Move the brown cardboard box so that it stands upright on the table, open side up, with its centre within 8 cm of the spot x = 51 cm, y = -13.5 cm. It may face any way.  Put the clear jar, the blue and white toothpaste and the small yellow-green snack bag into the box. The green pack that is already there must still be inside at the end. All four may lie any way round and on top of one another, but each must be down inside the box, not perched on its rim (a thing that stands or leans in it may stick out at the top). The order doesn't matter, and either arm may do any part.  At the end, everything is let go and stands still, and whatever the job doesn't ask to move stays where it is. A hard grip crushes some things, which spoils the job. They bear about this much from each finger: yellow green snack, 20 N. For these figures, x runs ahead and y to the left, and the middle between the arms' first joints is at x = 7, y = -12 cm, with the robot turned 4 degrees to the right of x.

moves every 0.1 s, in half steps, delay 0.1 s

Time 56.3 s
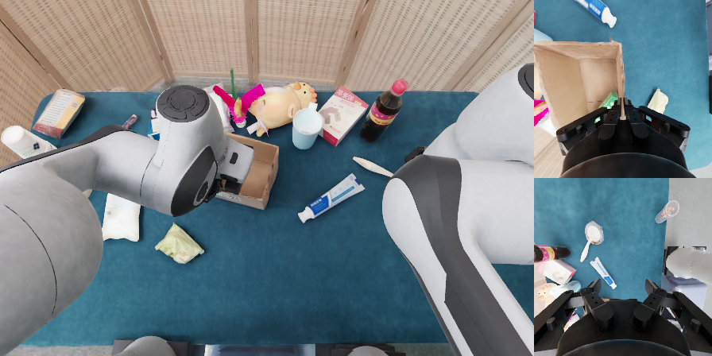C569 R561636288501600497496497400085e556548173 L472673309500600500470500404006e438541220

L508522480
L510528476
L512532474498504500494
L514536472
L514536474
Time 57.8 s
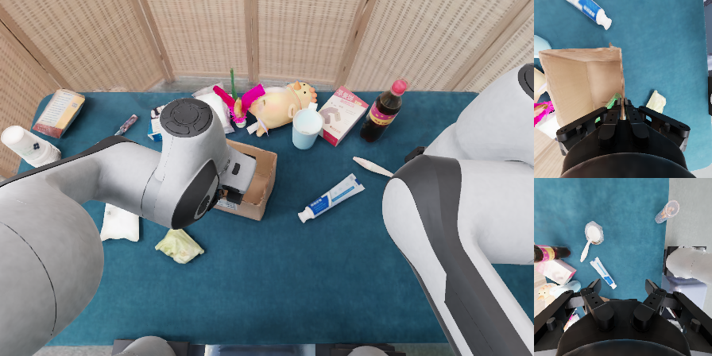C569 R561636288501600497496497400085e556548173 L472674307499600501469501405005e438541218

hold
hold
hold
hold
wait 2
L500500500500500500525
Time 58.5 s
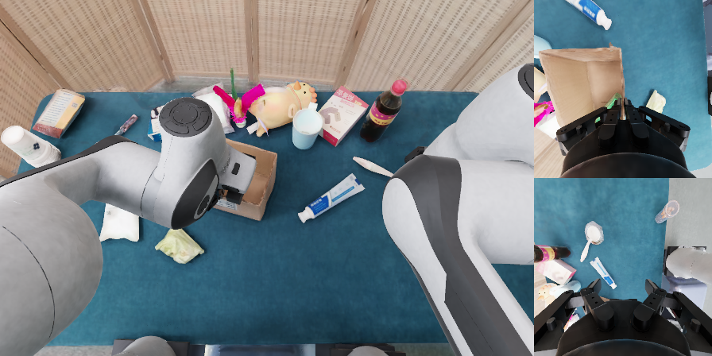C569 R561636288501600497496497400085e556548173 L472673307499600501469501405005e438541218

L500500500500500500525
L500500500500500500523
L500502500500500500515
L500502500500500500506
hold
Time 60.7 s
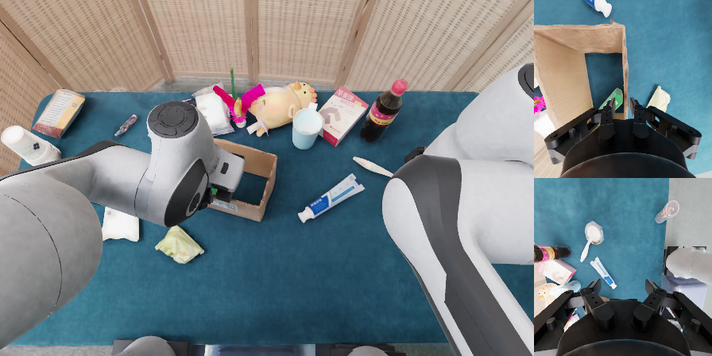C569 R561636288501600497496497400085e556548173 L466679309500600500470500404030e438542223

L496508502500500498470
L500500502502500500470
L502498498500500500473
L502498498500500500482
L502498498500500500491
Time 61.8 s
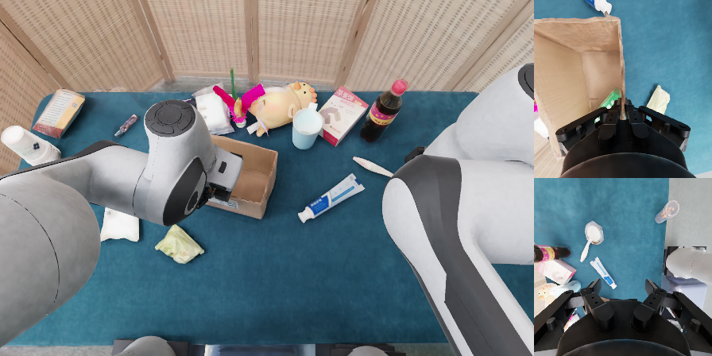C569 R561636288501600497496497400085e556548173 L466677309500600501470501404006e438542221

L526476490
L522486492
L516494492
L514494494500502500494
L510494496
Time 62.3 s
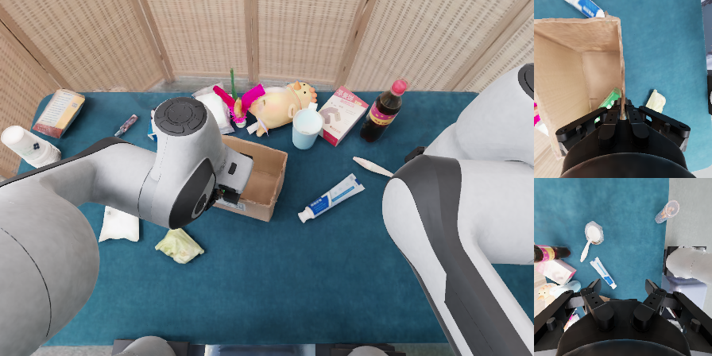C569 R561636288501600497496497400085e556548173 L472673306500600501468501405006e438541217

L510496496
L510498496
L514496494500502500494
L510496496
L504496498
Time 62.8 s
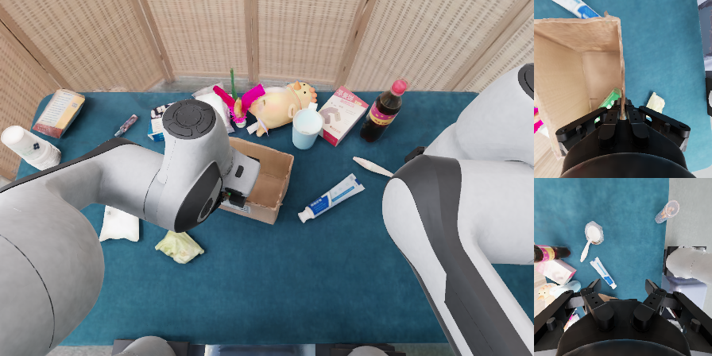C569 R561636288501600497496497400085e556548173 L475673305500600501467501406006e438541217

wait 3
L500510500
L498518500
L500524502
L500514504
L500510504
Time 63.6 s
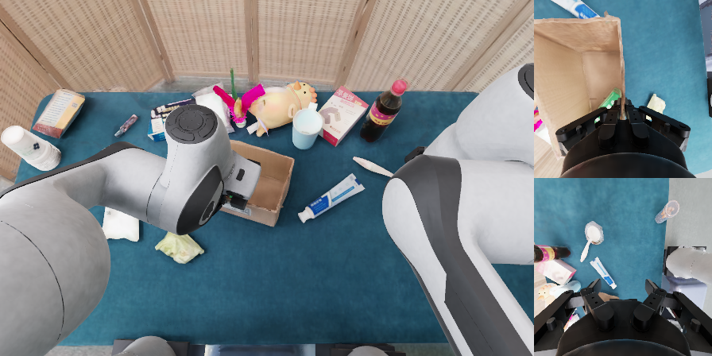C569 R561636288501600497496497400085e556548173 L475676304501600500467500406006e438541219

L498510502
L498516502498500502494
L500518502
L500512504
L500506504502500500532
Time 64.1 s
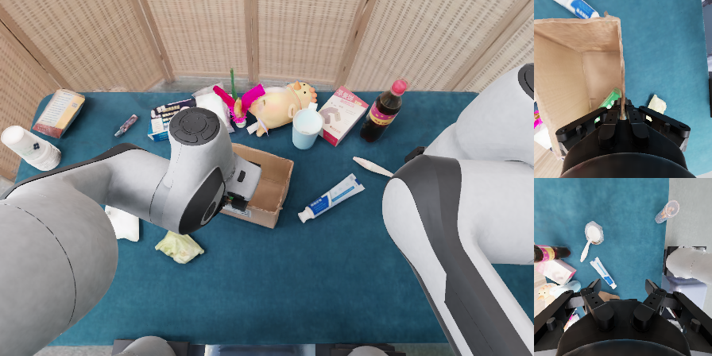C569 R561636288501600497496497400085e556548173 L475679304500600499467499406006e439542221

L498502502502500500532
L498502502500500500530
L498502502500500500522
L500502500500500500513
L500502500
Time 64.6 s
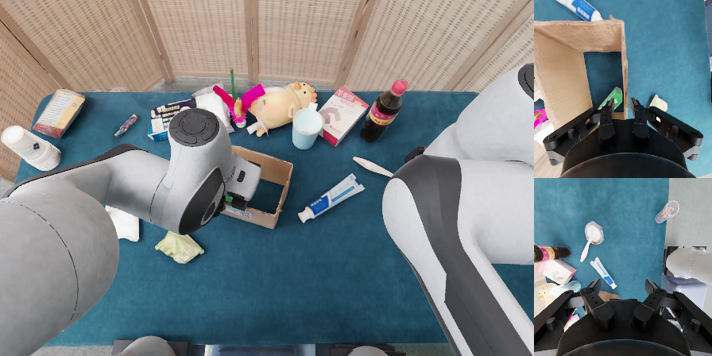C569 R561636288501600497496497400085e556548173 L474679305500600500467500405039e439542221

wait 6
L500488500
L500474500
L500448500
L500432498
L490434488496506496540
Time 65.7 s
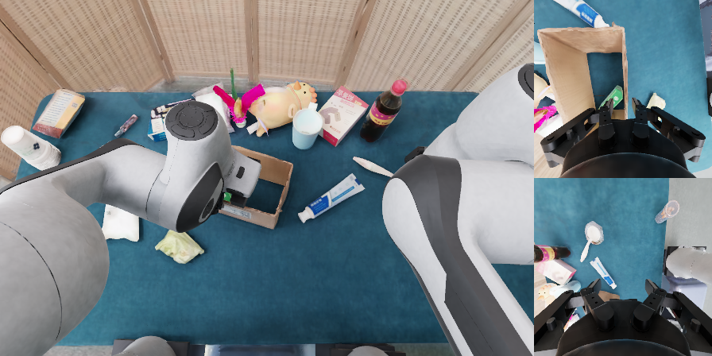C569 R561636288501600497496497400085e556548173 L474670305500600500467500405038e437541215

L478444478496512492540
L462462468494512488540
L454472461494512488536
L452496459494512488527
L454512463496512488518
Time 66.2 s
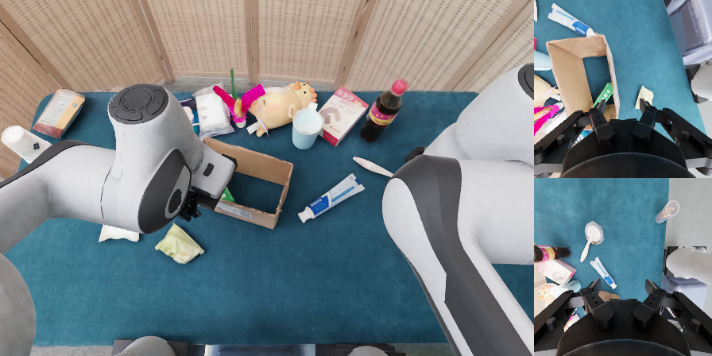C569 R561636288501600497496497400085e556548173 L464661298508600495457499410075e432541201

L456530465496514488510
L458532468496514488500
L460538472494512488500
L460540476494512488500
L464546482494512490500
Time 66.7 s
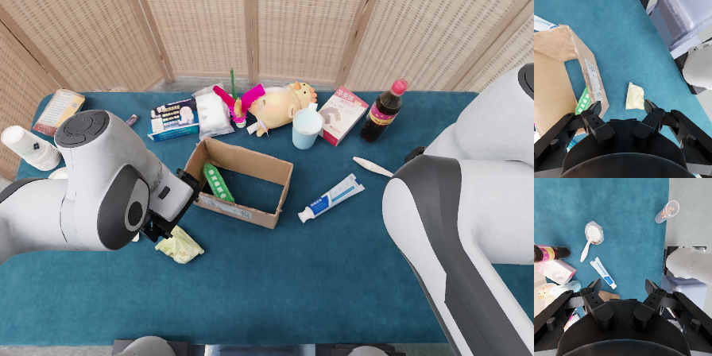C569 R561636288501600497496497400085e556548173 L451672289517598488445499417085e428542202

L466550484494512490500
L468552488494512490500
L470548494494510490500
L484530500496506494500
L490522502498506494500
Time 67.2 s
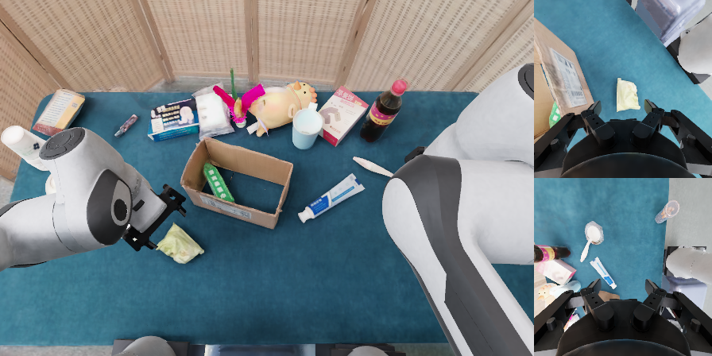C569 R561636288501600497496497400085e556548173 L443683287522596481438499421085e428541212

L492520500498506494500
L486526500496506494500
L490520504498504496500
L496512504498502496500
L498508500
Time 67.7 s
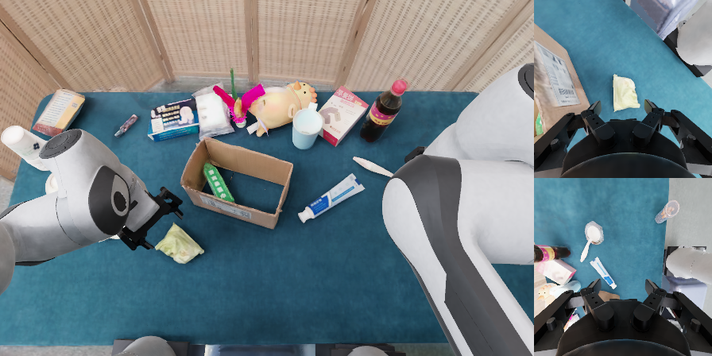C569 R561636288501600497496497400085e556548173 L440688287524595479434500425085e429541221

L498508500
L498508502500502498500
L496512500
L494512502498502498500
L498506502
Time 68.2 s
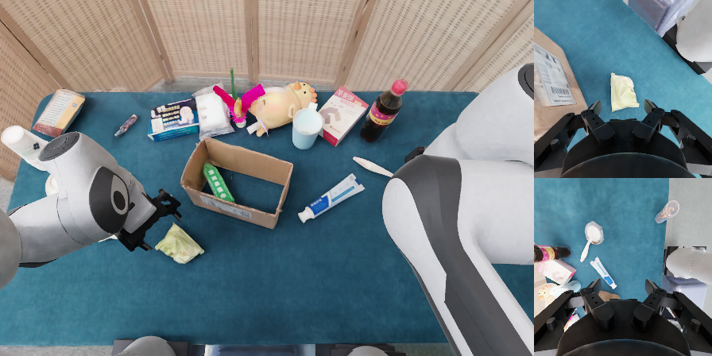C569 R561636288501600497496497400085e556548173 L439691286525594477433500426085e429542224

hold
L504498500
L504498500
L504498500
hold
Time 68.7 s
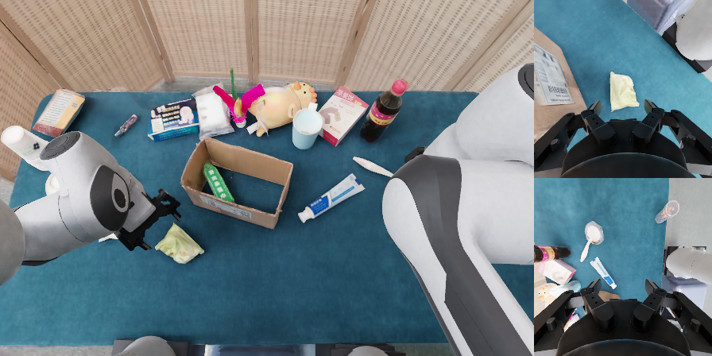C569 R561636288501600497496497400085e556548173 L439691286525594477433499426085e430542225

hold
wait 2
L504510498
L506520494
L512542490
L514550488
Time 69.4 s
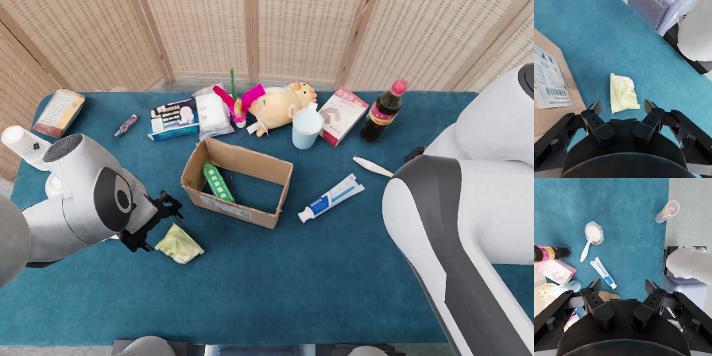C569 R561636288501600497496497400085e556548173 L440696285525594477433500426085e431543229

L512540492
L508530496
L506524496
L506528494
L506524496
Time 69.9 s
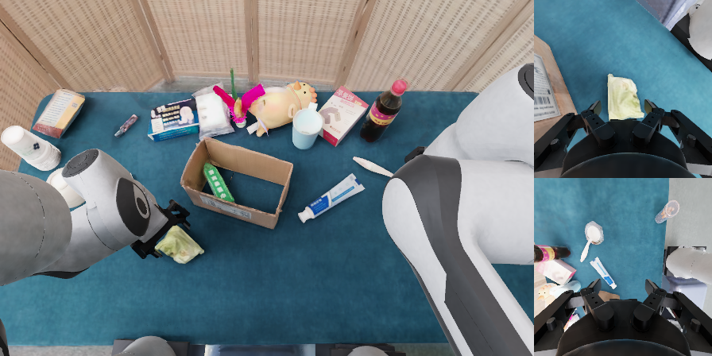C569 R561636288501600497496497400085e556548173 L442703283525594477433499426085e435545237

L504518500
L502512500
L502512498
L504512498
L504516498
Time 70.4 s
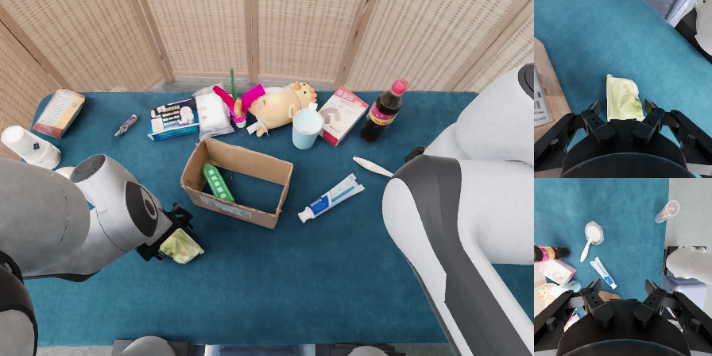C569 R561636288501600497496497400085e556548173 L443706282525594477433500426085e437546241

L502516498
L502510500500500500481
L500504500500500500481
L500502502500500500485
L500502500500500500494
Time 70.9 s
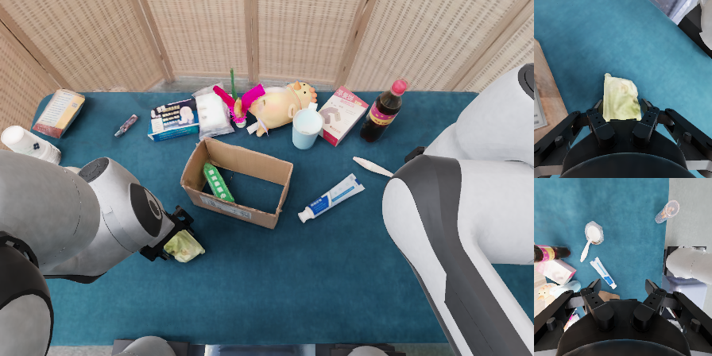C569 R561636288501600497496497400085e556548173 L444708282525594477433500426066e437547243

hold
hold
L500490498
L500476500
L508452500504512502500
L512436500506522504500
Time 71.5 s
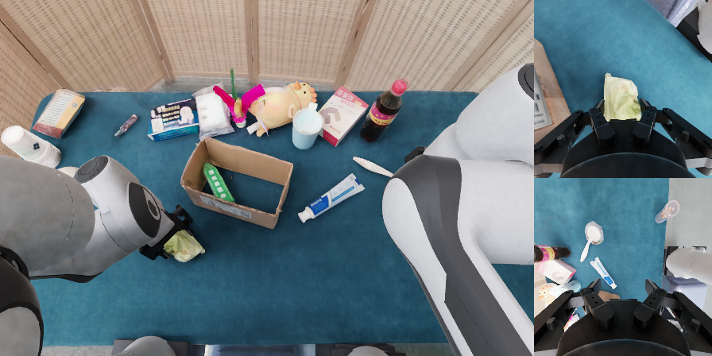C569 R561636288501600497496497400085e555548172 L444704283525594477430501428067e436545237

R510506492500508498500 L520432498508524504500
R520512486500516496500 L522436500508524504500
R538522472500524490494 L524440500506524504500
R546528465500532488494 L528440502506524504500
R548532461498536486495 L530442506508524502500
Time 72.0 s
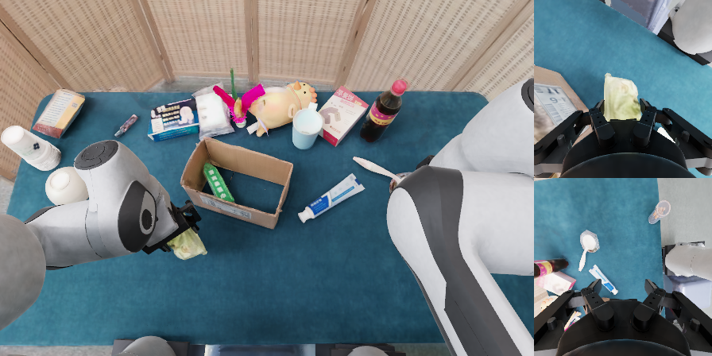C569 R567640283506600495478496403079e552550170 L451687283517596479415503447067e430541217

R548532465498536488500 L532442506508524502500
R546532465498534488500 L534444508506524502500
R548532463498534488500 L536444512506524502500
R548532463496534488500 L536448516508524500500
R548530465494534488500 L536450518508526500500
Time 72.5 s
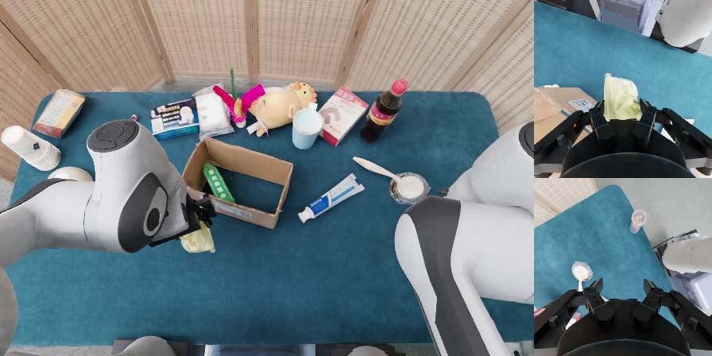C569 R579649273513598489446497416078e545551169 L461673286512598483405506469067e427541205

R548532465494536488500 L536454524508526500500
R548532465494536490500 L538456532508524500500
R546532465492534490500 L540464538508524500500
R548532465492534490500 L540472540506526500500
R548532465492534492500 L543480546506526498500
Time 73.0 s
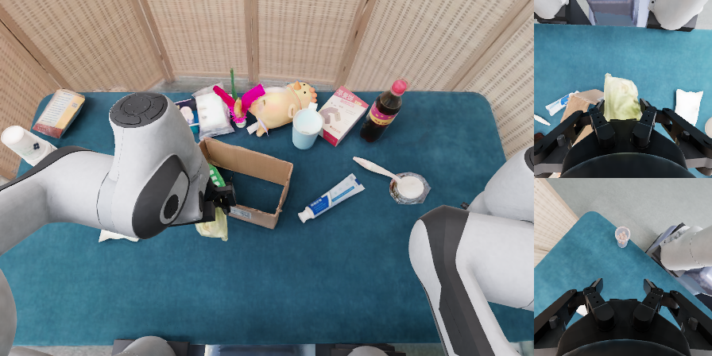C569 R591657263516596477421498439078e540549176 L471662294509599488401509494067e428541205

R548532463490536492500 L545484547506524498500
R548532463490536492500 L545490547508524496500
R546532467490534494500 L547494547508524496500
R548530465490534496500 L549496547506524496500
R546526467490530496500 L545498543506524496500
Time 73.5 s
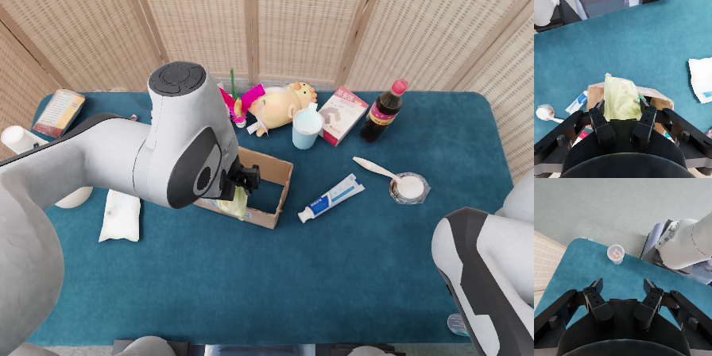C569 R603665253510592463405499469078e541545189 L483660306510599492402511518067e433541215

R530518482494518496500 L528498530504514498500
R522514486494516496500 L518498522502510498500
R520512484494518498500 L518496522502512498500
R524514482494516500500 L522496526502510498500
R520512488496512500500 L518500518502508498500
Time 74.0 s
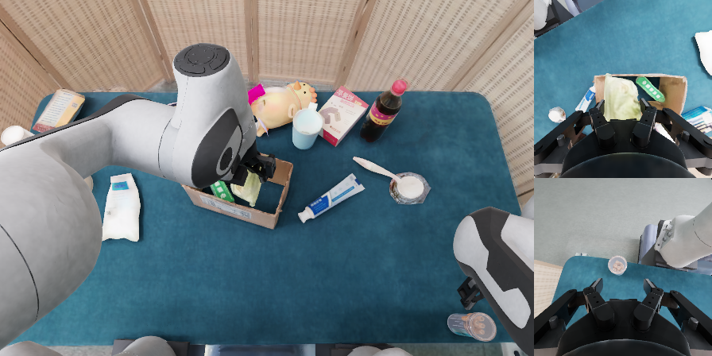C569 R610670248505590457401499487078e546542198 L490660313511599494406513531067e437541222

R514508492496508498500 L512498514502508498500
R508504496 L506498508
R510504496498506500500 L508498508502502500500
R510504494498508498500 L508498508502504498500
R512508490498508500500 L510498512502506498500
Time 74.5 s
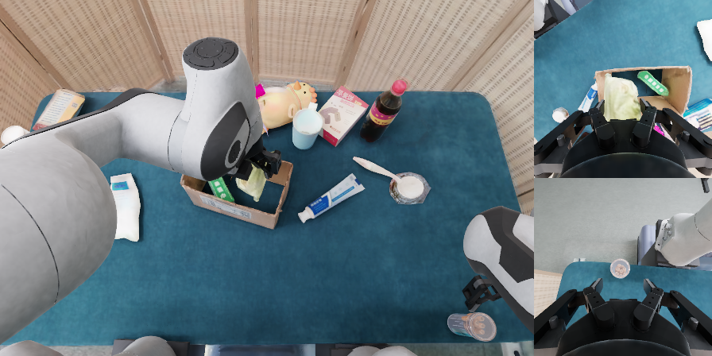C569 R612671246502589455400499494078e550541202 L493659315512599495408513536067e438542224

R512508492496506500500 L508500514
R510506494498506500500 L508498512500504500500
R506502498 L504496506
hold
hold
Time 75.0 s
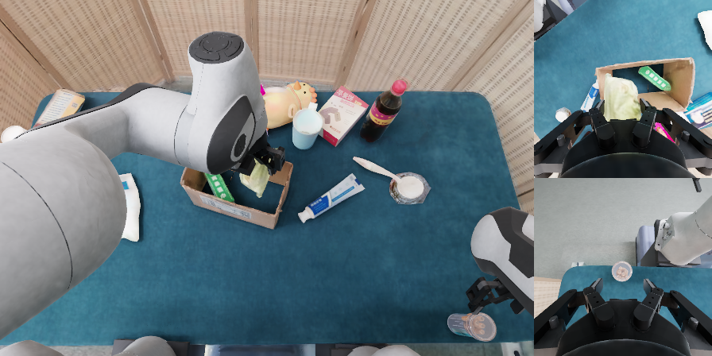C569 R614672245500588453400499498078e552541204 L494659317512599494409514539067e440542226

hold
L502512496502498500500
L504526492
L504552494500498500500
L504568500
L502574504
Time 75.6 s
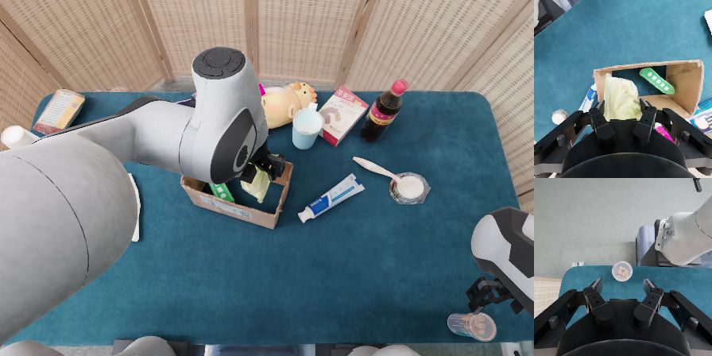C569 R614672245501588453400499497078e552541204 L494670316512599494408514537067e443544230

L502570502
L502566500
L502568502
L502572502
L502564502
